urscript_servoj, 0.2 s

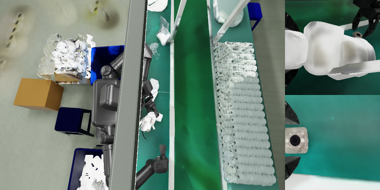R joints 43 -99 -25 -117 -11 34 63, 365 -432 433, 0 -1 -100, 100 -8 0, 61. L joints 69 143 64 -144 40 43 1, 335 -73 539, 33 -65 -68, -62 39 -68, 62. Camera 221 -245 1792, 2 28 -96, 100 -6 0
servoj([0.7449, -1.7200, -0.4286, -2.0463, -0.1901, 0.6013, 1.1030]) # right
rq_move(90) # right
servoj([1.2041, 2.4951, 1.1216, -2.5210, 0.7053, 0.7521, 0.0214]) # left
rq_move(87) # left

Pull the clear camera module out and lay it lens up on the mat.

servoj([0.7026, -1.6891, -0.4280, -2.0650, -0.1556, 0.6105, 1.1580]) # right
rq_move(86) # right
rq_move(199) # left
